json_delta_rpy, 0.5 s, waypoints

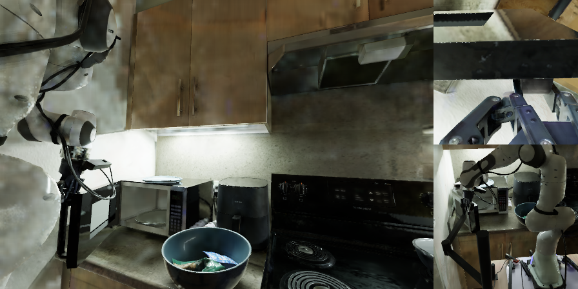R 354 451 239, -5 14 -99, -86 -50 -2, 32. Camera -44 -309 423, 92 37 7, 37 -93 2

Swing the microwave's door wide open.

{"arm": {"position": {"x": -6.6, "y": 14.2, "z": 0.1}, "rotation": {"roll": 1.2, "pitch": 2.2, "yaw": -2.0}, "grip": 0.00}}
